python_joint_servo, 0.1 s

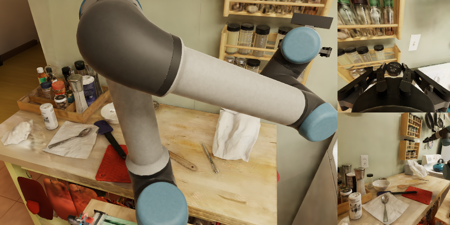R joints -240 -98 122 -175 -47 -21, 513 -291 432, 91 -22 -35, -23 -97 0, 47. Camera -343 -120 739, 78 24 -58, 29 -96 0
arm.servo_j([-4.196, -1.705, 2.129, -3.059, -0.816, -0.366])
arm.gripper.move(0.047)

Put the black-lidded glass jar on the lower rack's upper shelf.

arm.servo_j([-4.201, -1.695, 2.128, -3.100, -0.795, -0.340])
arm.gripper.move(0.007)
